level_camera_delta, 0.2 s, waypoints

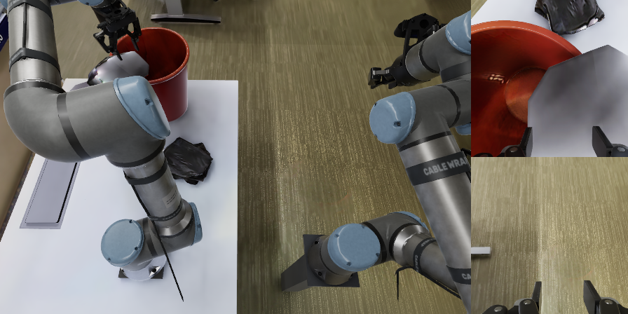R 391 566 530, 2 88 47, 100 -1 -4, 44. L -344 656 744, 9 99 -7, -74 2 -67, 61. Camera 1763, 1 88 48, 100 -1 0

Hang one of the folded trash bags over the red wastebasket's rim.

R500500500500500500501 L473492475504496507526
